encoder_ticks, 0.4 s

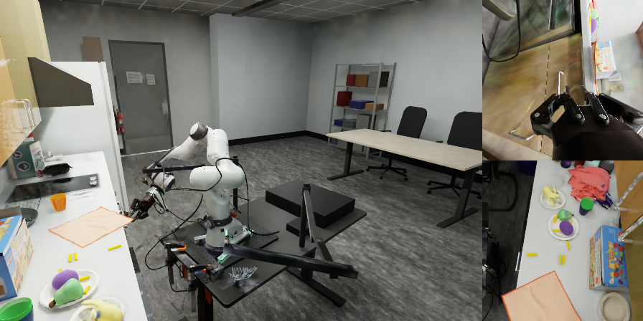R joints 52 -57 -134 -116 33 125 -37, 272 -453 -48, 87 36 -34, 38 -5 92, 34. Camera 701 971 716, -63 -72 -30, -75 66 0
2637,1402,519,723,2420,3473,1624,34

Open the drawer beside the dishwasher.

2734,1351,469,797,2384,3492,1705,34
